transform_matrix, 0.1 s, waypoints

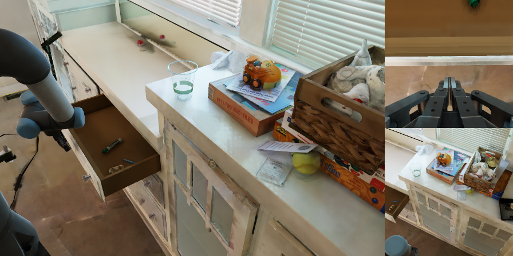R 399 626 37, 20 -5 -98, -23 -97 0, 1. Camera 23 -450 908, 59 53 -61, 66 -75 0
matrix: 0.951 -0.232 0.202 0.399 -0.226 -0.973 -0.051 0.626 0.209 0.003 -0.978 0.037; gripper: 0.001

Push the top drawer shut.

matrix: 0.951 -0.232 0.203 0.404 -0.226 -0.973 -0.050 0.626 0.209 0.001 -0.978 0.037; gripper: 0.000
